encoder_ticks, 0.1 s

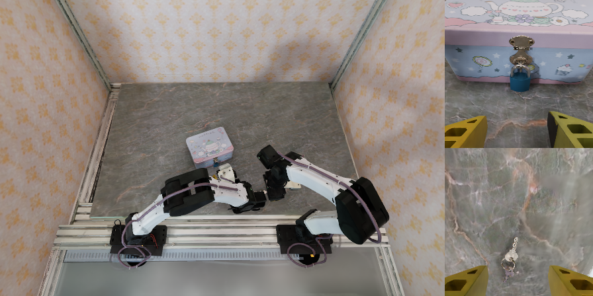R joints 33 76 40 -52 -1 115, 163 -193 47, 1 3 -100, -99 -14 -2, 44. L joints -73 131 80 -57 -65 -111, 232 2 39, 84 35 -40, 40 -92 2, 47. Camera -162 6 963, 49 -1 -87, -1 -100 1
2429,2909,2499,1457,2041,3361,44,1222,3535,2958,1401,1313,783,47

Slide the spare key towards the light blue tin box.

2431,2903,2496,1438,2036,3368,44,1222,3541,2965,1367,1299,777,46
